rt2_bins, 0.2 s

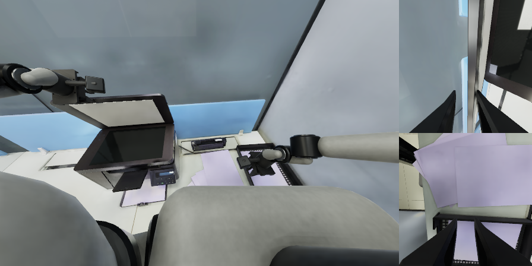R 286 -169 202, -4 24 -97, 99 15 0, 26. L 450 470 483, 68 9 -73, -73 -10 -68, 31. Base. Camera 62 62 692, 69 0 -72, 0 -100 0

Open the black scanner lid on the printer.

0 128 128 128 128 128 128 182 146 130 135 129 132 129 168 128 128 128
